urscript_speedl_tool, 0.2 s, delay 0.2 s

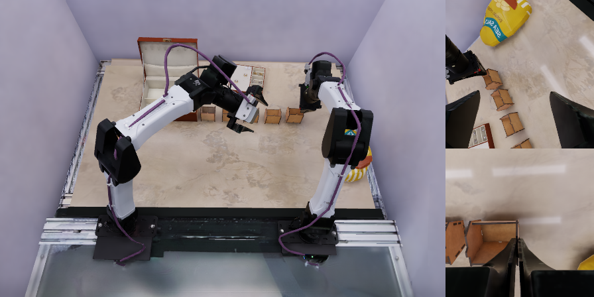R 336 894 651, 2 89 45, 100 0 -5, 2. L 120 697 477, 87 43 -22, -44 50 -75, 85. Camera 960, 2 88 47, 100 -2 0

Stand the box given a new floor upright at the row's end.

speedl(in_tool([0.001, 0.001, -0.002, 0.00, 0.00, 0.00]), a=5) # right
rq_move(255) # right
speedl(in_tool([0.000, 0.000, 0.000, 0.00, 0.00, 0.00]), a=5) # left
rq_move(1) # left
